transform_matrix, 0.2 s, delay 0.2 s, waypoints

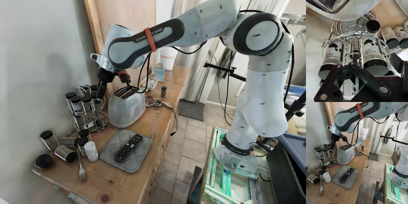R 685 261 208, 29 31 -91, -73 68 0, 69. Camera 208 596 551, 37 -75 -55, -87 -48 6
matrix: -0.620 -0.729 0.290 0.685 -0.661 0.685 0.308 0.261 -0.423 -0.001 -0.906 0.208; gripper: 0.069

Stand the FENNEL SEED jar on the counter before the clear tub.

matrix: -0.627 -0.723 0.290 0.685 -0.656 0.691 0.304 0.261 -0.420 0.001 -0.907 0.208; gripper: 0.025
